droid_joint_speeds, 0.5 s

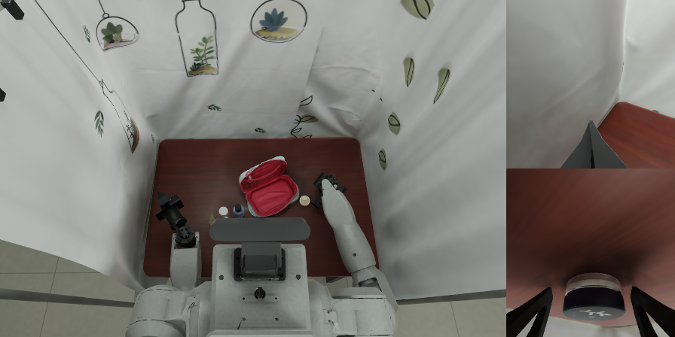R joints 1 -26 13 100 91 29 79, 512 -332 19, 29 -28 -91, 69 72 0, 77. L joints -30 1 4 -126 3 11 -32, 430 360 217, 83 56 -7, 56 -83 -4, 0. Camera 5 10 1346, 41 0 -91, -2 -100 -1

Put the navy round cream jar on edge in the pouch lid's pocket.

[-0.01, 0.00, 0.00, -0.01, 0.00, 0.00, 0.01, 0.55, 0.00, 0.00, 0.00, 0.00, 0.00, 0.00, 0.00, 1.00]
